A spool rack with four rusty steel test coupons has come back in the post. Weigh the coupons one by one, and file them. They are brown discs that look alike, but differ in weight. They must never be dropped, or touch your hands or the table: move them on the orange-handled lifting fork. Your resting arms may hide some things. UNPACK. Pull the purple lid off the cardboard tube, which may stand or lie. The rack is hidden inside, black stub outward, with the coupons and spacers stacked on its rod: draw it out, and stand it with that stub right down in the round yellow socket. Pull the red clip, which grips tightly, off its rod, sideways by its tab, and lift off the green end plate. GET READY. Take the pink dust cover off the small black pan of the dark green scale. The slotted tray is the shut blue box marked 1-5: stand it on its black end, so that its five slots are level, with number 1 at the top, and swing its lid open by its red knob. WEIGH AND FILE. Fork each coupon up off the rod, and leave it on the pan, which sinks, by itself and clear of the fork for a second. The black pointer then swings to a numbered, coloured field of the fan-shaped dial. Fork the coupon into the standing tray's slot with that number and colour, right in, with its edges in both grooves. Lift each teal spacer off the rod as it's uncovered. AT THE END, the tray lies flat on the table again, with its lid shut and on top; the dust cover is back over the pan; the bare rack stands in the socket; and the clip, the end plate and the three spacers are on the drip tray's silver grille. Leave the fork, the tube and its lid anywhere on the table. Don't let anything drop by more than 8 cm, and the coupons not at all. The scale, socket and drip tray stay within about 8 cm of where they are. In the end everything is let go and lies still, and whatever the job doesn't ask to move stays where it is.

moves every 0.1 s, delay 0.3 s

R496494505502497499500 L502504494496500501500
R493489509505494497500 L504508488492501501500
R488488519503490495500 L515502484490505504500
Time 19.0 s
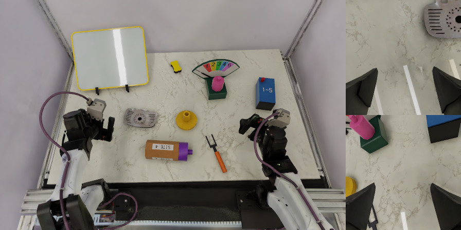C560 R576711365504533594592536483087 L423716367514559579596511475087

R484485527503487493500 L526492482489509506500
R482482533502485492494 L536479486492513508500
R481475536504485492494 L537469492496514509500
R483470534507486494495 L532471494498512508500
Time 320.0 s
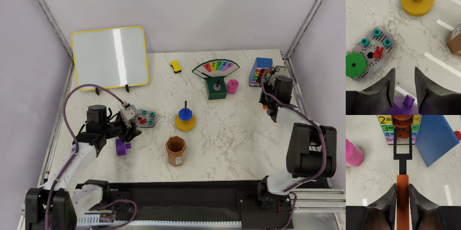C560 R596716401512553584599500486018 L462712360571550549556501417029

R465512481503489501490
R463510483504489501490
R463509482505489501490
R460509482506488501490
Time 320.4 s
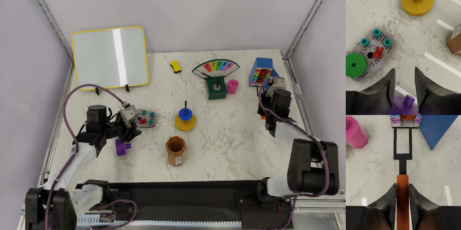C560 R592719392509552585599500489018 L462712360571550549556501417029

R460509484508488501490
R467505489508490501490
R475509494506492501490
R484509499504495501490
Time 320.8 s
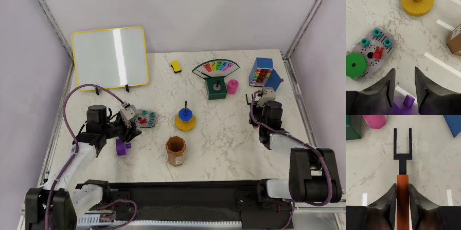C560 R580726383499550586600500501018 L462712360571550549556501417029

R488511500503496501490
R489513499501497501490
R491513498499497501490
R493510499
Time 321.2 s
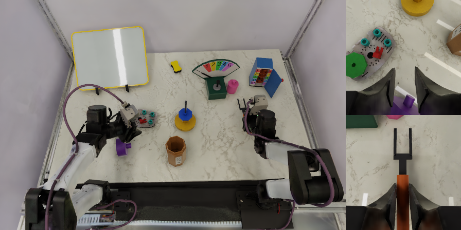C560 R575729381494547588600500507018 L462712360571550549556501417029

R494510499498498501490
R495512497497498501490
R495513496496498501490
R495513496496499501490
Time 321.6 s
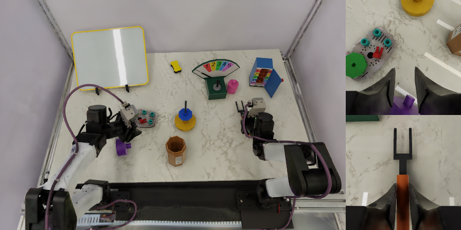C560 R574732380493547588600500508018 L462712360571550549556501417029

R495514495496499500490
R495511496497499501490
R494508497498498501490
R494505499
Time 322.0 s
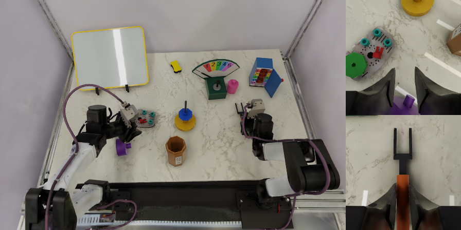C560 R574735379493550587600500508018 L462712360571550549556501417029

R495504499
R495505499
R495506499
R495505499
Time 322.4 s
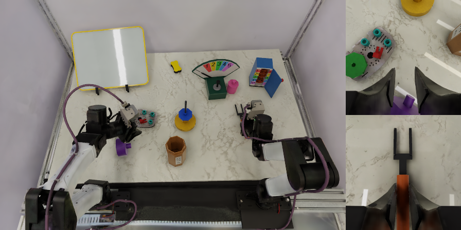C560 R574735379493550586600500508018 L462712360571550549556501417029

R495503499
R496501499
R498501499
hold
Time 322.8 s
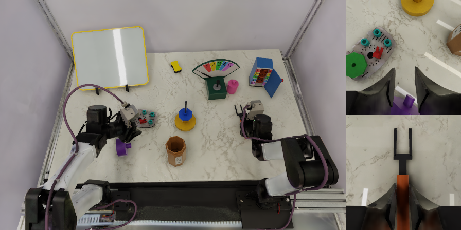C560 R574737379492551586600500509018 L462712360571550549556501417029

hold
R500501500499500500523
R500501499499500500523
R500501500499501500522
hold
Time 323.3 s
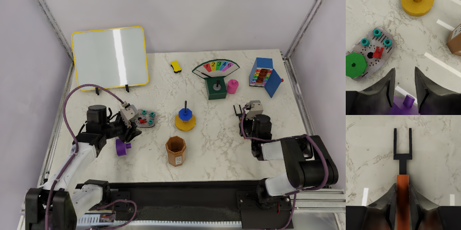C560 R573737379491551586600501510018 L462712360571550549556501417029

hold
hold
hold
R501498501500500500500
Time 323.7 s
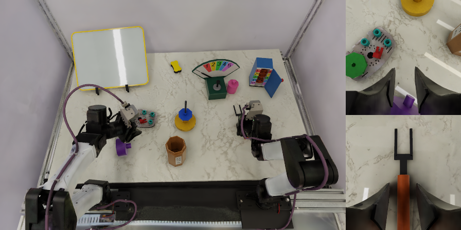C560 R573737379491551586599501510040 L462712360571550549556501417029

R501495502501500500500
R501491502502500500500
R501487502503500500500
R498483498502496500500
R494480495500492500500
R509473494501492500500
R526467495503493500500
R540468497505495499492
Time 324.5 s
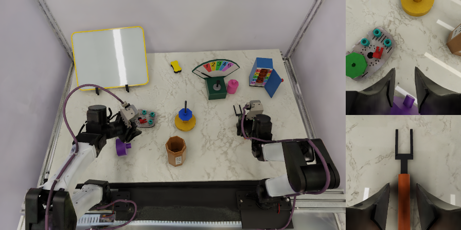C560 R572735378490550586599501511040 L462712360571550549556501417029

R542471498506495498491
R531478498505493498493
R530482501505493498490
R533481505507495497491
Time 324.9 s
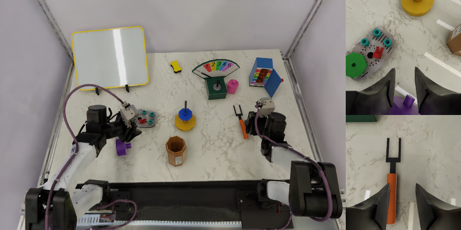C560 R583725376489546588599502511033 L462712360571550549556501417029

R539480508508497496493
R531483508507497496500
R530488514506498496493
R532490520506499496493
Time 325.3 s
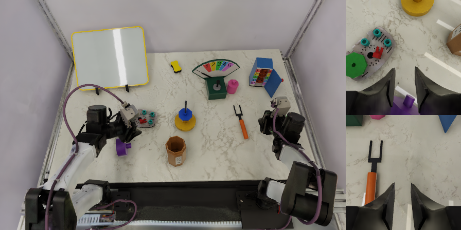C560 R593722376489544589599503511023 L462712360571550549556501417029

R534491522506500496495
R537491529506501496493
R535489535507501495493
R526488532507500495495
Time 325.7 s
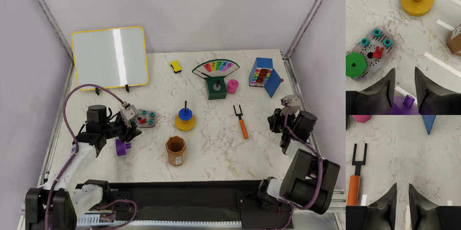C560 R602723378491544589600503508017 L462712360571550549556501417029

R524490535506500496500
R523491537506500496500
R523491538505501497500
R522493541505501497491
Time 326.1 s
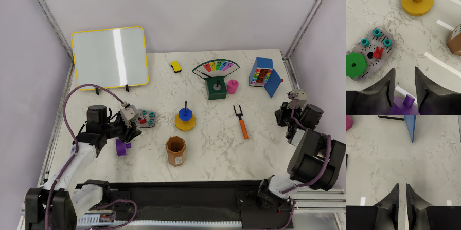C560 R610725386493544590600504506010 L462712360571550549556501417029

R519493543505502497491
R517492544504501498495
R513492543504501498500
R511490537504501498500
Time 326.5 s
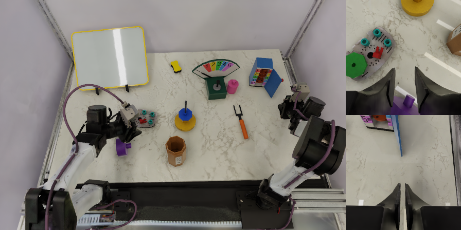C560 R616726396494543590600503505003 L462712360571550549556501417029

R509492531504501498500
R507494526503501499500
R506494521
R506493516503501499500
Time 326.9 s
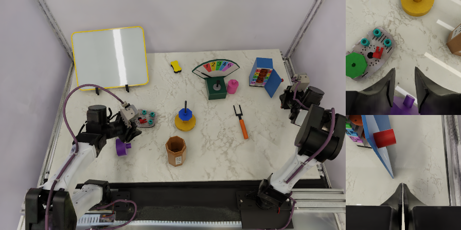C560 R619726408494541591600502505000 L462712360571550549556501417029

R505491514503500498500
R504492513503500498500
R504492514503500498500
R504492515503499498500
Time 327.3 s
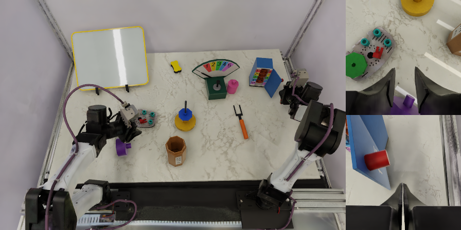C560 R620726414495541591600502505000 L462712360571550549556501417029

R504492515503499498500
R504493513
R503493509
R502494506
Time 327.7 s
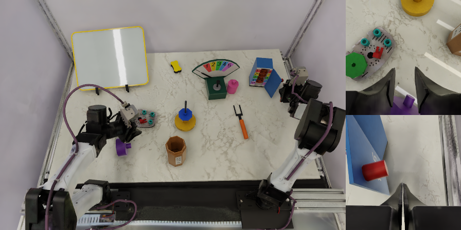C560 R620726416495540592600501505000 L462712360571550549556501417029

R502494505
R503494505
R503494505
R502495504
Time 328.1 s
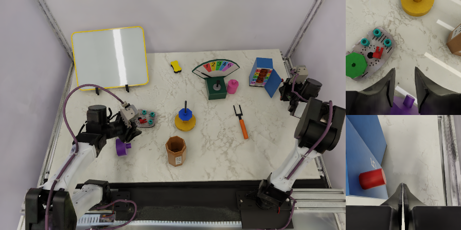C560 R621725418495539592600501506000 L462712360571550549556501417029

R501497502
hold
hold
hold
R498499500
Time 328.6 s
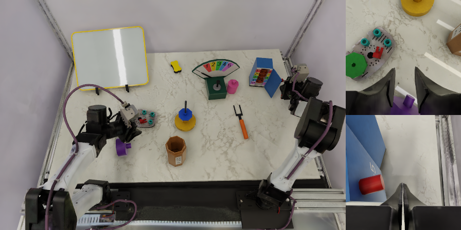C560 R621724419495538592600500506000 L462712360571550549556501417029

R496498500501501500500
R490497497501502500500
R484497494501504500500
R479497490501505500500
R477496486501507501500
R478489488503508500500
R479484492505508500500
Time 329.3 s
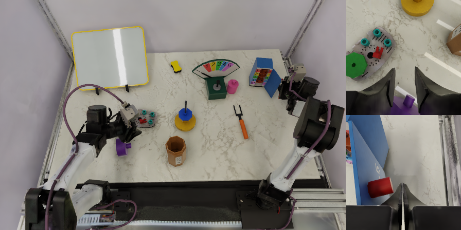C560 R618725419495539592600500505000 L462712360571550549556501417029

R479484496506509500500
R479485499506509500500
R480487503506510500500
R481487506506510500500
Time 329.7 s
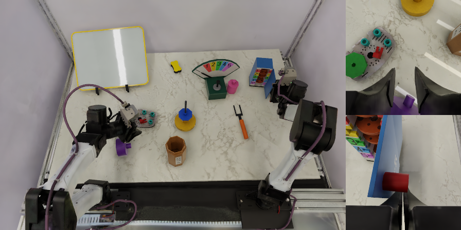C560 R609727417498541591600500502000 L462712360571550549556501417029

R484488509506510501500
R485490511505510501500
R489493514504509501500
R492495517504508501500
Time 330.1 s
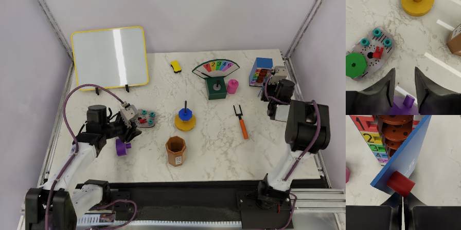C560 R601726419503539592600499497000 L462712360571550549556501417029

R496495518503507501500
R500494515503506501500
R501493513503505501500
R502495511503505501500
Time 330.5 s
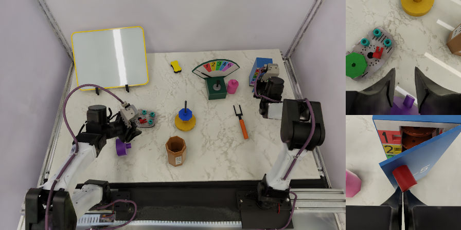C560 R595726423507538592600499492000 L462712360571550549556501417029

R501497508502504501500
R501498507501503501500
R501496508502503501500
R501495509502502501500
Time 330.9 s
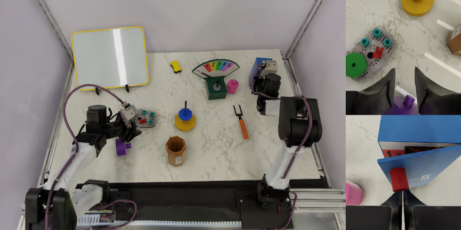C560 R594725427510536593599499489000 L462712360571550549556501417029

R501497506502502501500
R501498503
hold
R501498500
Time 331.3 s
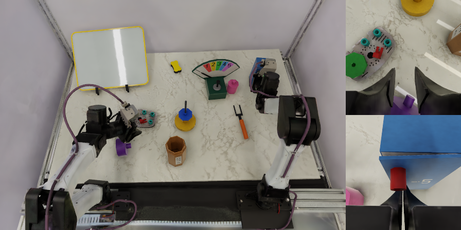C560 R594724429511535593599499489000 L462712360571550549556501417029

R501498501
R501498501
R501498501
R501498500
R501498500
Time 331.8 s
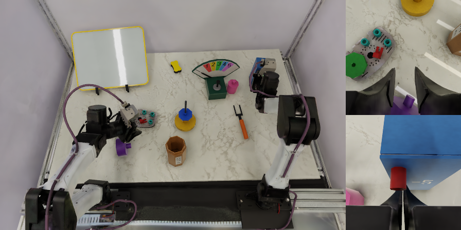C560 R594724429511535593599500488000 L462712360571550549556501417029

hold
hold
R500495497502500500500
R499493493503500500500
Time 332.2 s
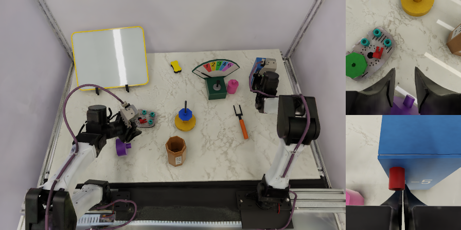C560 R594724429512535593599500487000 L462712360571550549556501417029

R499487488506500499500
R498481483509500499500
R498473477514500498517
R498462475521500497517
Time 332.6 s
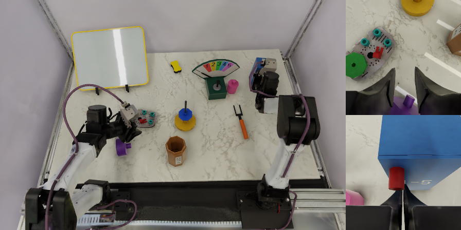C560 R594724429512534593599501487000 L462712360571550549556501417029

R501461473524500496540
R505464472525500496540
R509476487520500496540
R513482500516501496540
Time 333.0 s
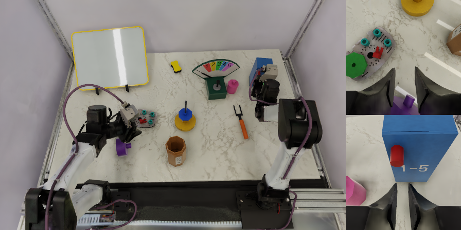C560 R593721421513523596599501487023 L462712360571550549556501417029

R514489510512501497530
R514501510506501497519
R513501509504500497500
R510497509504500497500
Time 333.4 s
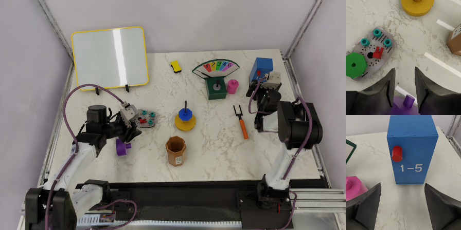C560 R594718419514508599599502486084 L462712360571550549556501417029

R508496509503499497500
R507499509502499497500
R507501509
R507502509
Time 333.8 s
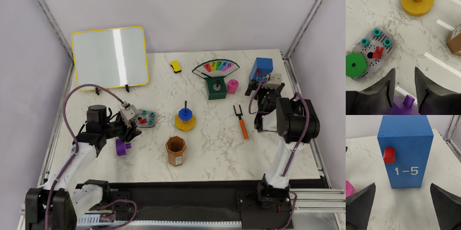C560 R596719421515505599599502485086 L462712360571550549556501417029

R507503507
R507501504
R506501501
R506500500
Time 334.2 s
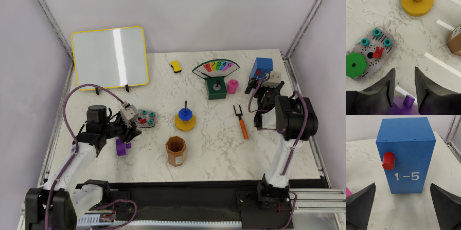C560 R597719424515504599599502485086 L462712360571550549556501417029

R506500500
R506500500
R505500500
R503500501
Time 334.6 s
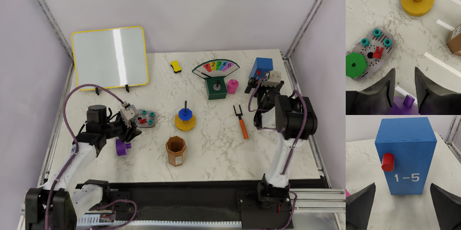C560 R597720425515504599599502485086 L462712360571550549556501417029

hold
hold
hold
hold
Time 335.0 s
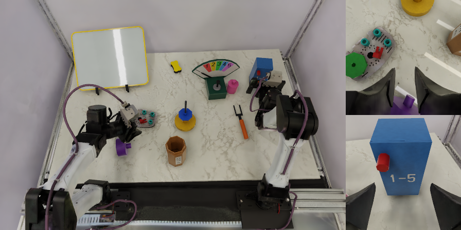C560 R598720425514504599599500486086 L462712360571550549556501417029

hold
R500506501497501501500
R500511503495501501500
R502513510494500501500
R502514515494500501500
R503514519495500501500
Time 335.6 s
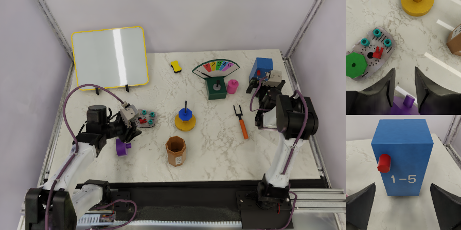C560 R598719425514503599599500486086 L462712360571550549556501417029

R503513519495500501500
R503513519496500501500
R503512517496500501500
R502511512496500501500
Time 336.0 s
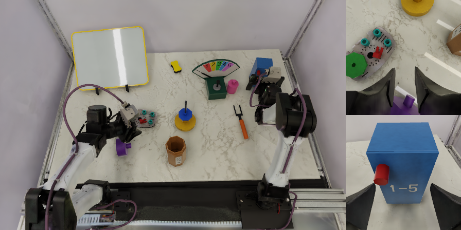C560 R599720431514504599599500486086 L462712360571550549556501417029

R502510509496500501500
R501508507497500501500
R501506508
R501506508
